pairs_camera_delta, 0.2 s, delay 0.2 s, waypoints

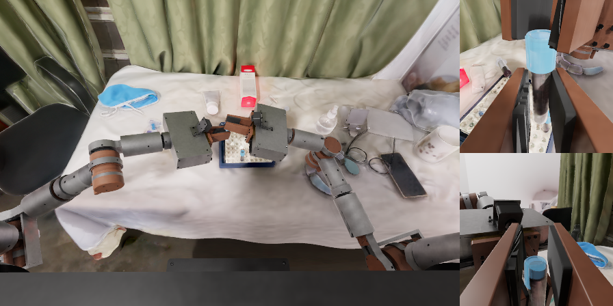R 2 -77 559, -97 -21 -14, 10 -84 54, 15. L -17 -54 588, 89 -16 42, 38 79 -49, 12. Base. Head 0 58. Camera 646, 1 -53 -85

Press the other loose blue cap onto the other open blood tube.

R: position x=+0 y=+3 z=+5 rotation rx=+0.3 ry=+0.4 rz=+0.0 grip=-15 | L: position x=+1 y=-4 z=-4 rotation rx=+0.0 ry=+0.4 rz=-0.3 grip=-12 | head pan=+0.0 tilt=-0.2
